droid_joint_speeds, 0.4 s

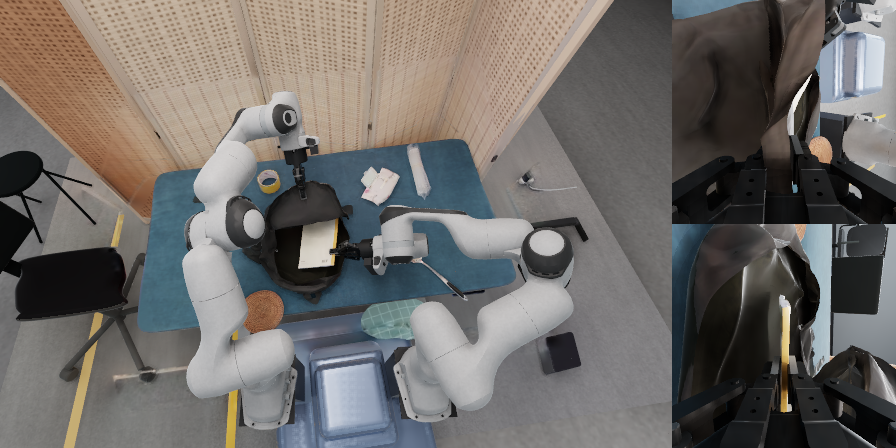R joints 112 -70 -107 -150 60 176 70, 393 17 81, 13 92 -37, 5 37 93, 5. L joints 16 50 -40 -64 9 67 19, 556 118 228, -68 -11 -73, -73 -3 68, 9. Camera -115 6 1225, 48 0 -88, -4 -100 -2

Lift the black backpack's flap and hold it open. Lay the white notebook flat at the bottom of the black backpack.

[0.20, -0.35, 0.02, 0.15, -0.08, 0.29, -0.05, 1.00, 0.00, 0.00, 0.00, 0.00, 0.00, 0.00, 0.00, 0.99]
